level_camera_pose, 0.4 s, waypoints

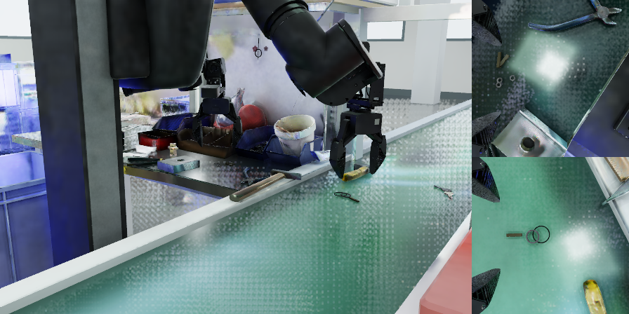R 292 308 1049, -1 100 0, 89 1 45, 92. L -56 310 1368, 0 100 0, -99 0 14, 92. Camera 364, 0 24 97, 100 0 0
R573577512499600500589501545092 L486577592500600500401500514092

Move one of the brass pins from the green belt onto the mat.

R573579512499600500589501545052 L486579592500600500401500514053
